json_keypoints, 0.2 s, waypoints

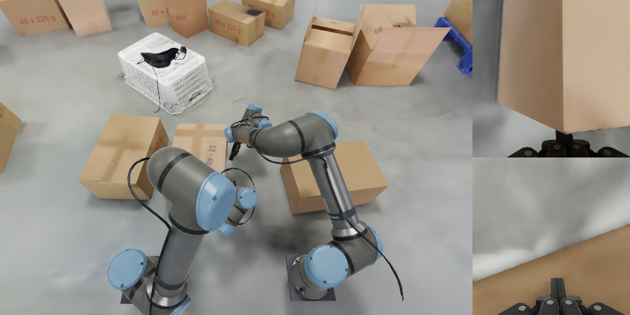R 619 -9 88, -46 38 -80, -86 4 52, 0. L 379 6 139, 49 28 -83, 87 -3 50, 0. Camera -153 -23 1222, 56 -1 -83, -1 -100 0
{"right": {"points": [674.4, -55.6, 184.2, 627.3, -9.8, 83.3, 610.1, -9.1, 93.6]}, "left": {"points": [321.1, -27.4, 238.2, 388.2, 5.5, 143.7, 370.4, 6.1, 133.6]}}

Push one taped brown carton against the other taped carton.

{"right": {"points": [673.9, -58.9, 183.0, 626.9, -13.1, 82.0, 609.7, -12.3, 92.3]}, "left": {"points": [321.1, -30.6, 237.4, 387.8, 2.1, 142.7, 370.4, 2.7, 132.8]}}
